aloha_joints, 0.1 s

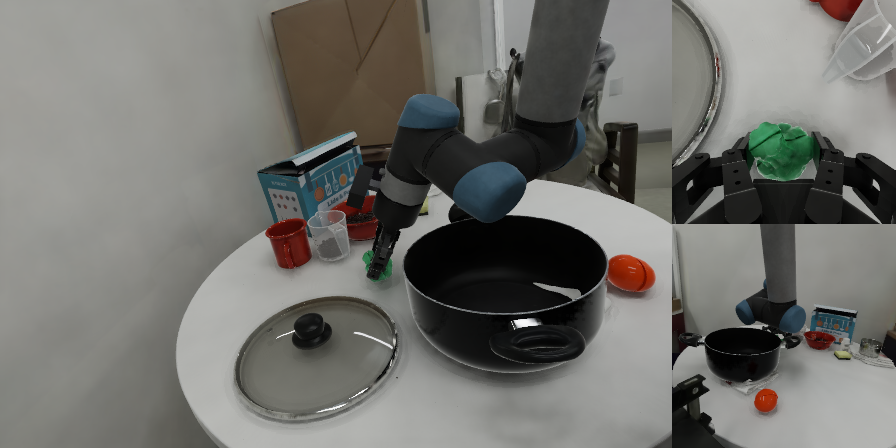R joints -198 -40 116 -191 -78 -45, 642 -8 41, 46 8 -88, 46 -87 16, 48. Camera 206 454 405, 69 -61 -40, -71 -67 -21
[-3.450, -0.697, 2.021, -3.336, -1.353, -0.781, 0.57]

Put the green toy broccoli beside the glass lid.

[-3.449, -0.686, 2.018, -3.344, -1.353, -0.781, 0.91]
